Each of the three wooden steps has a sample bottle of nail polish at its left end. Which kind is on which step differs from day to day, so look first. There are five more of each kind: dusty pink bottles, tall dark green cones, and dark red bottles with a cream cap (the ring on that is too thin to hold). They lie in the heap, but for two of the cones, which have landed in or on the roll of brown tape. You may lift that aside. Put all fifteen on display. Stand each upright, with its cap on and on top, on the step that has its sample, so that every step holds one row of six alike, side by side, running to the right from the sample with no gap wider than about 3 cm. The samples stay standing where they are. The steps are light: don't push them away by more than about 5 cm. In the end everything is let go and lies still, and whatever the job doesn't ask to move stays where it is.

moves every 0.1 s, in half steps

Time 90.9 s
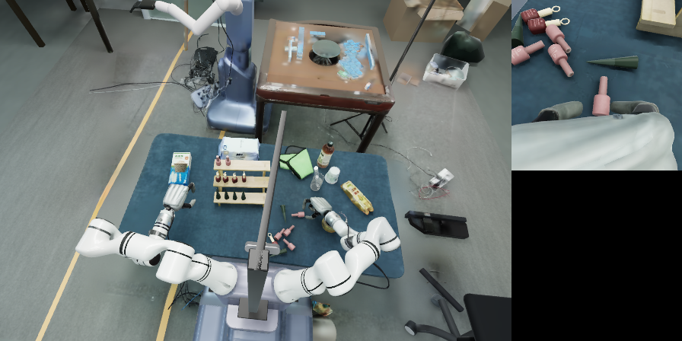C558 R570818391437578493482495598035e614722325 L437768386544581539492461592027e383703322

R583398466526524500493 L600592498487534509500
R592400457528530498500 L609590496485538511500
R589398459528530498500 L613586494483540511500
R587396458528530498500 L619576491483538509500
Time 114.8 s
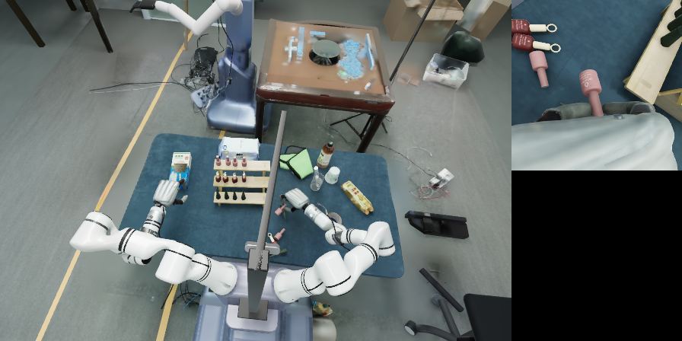C558 R539808397452587495450477583013e611729326 L428758387544579542486460590027e385691321

R430418579526506478491
R422416576524506478491
R420414576526506476491
R424418575526506470491
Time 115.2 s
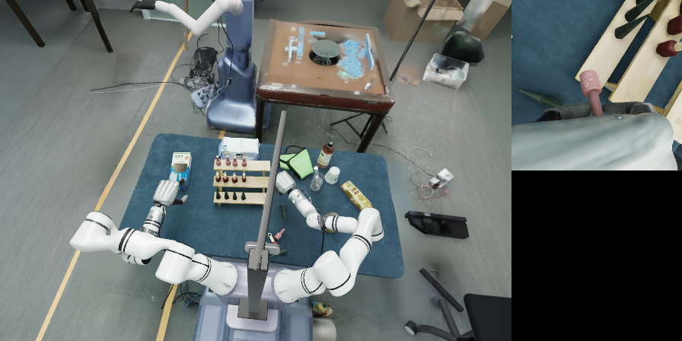C558 R526792413472595515447472580013e601725338 L428758387544579542486460590027e385691321

R430424575529506464491
R428430573529510458491
R430438575530512454491
R430450573530516452491
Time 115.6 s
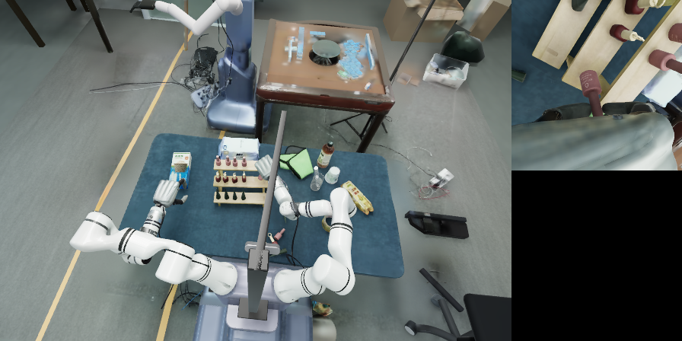C558 R513778430506593537444473578013e576717353 L428758387544579542486460590027e385691321

R436460571532522448491
R441478562530524450491
R446488556527522456491
R465508539518516469491
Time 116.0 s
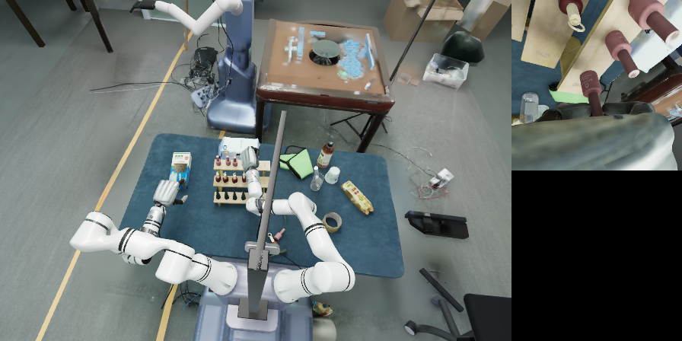C558 R503774443541576550447475581013e544722352 L428758387544579542486460590027e385691321

R474522522509510483491
R491524509503504492491
R494518502
R500508500
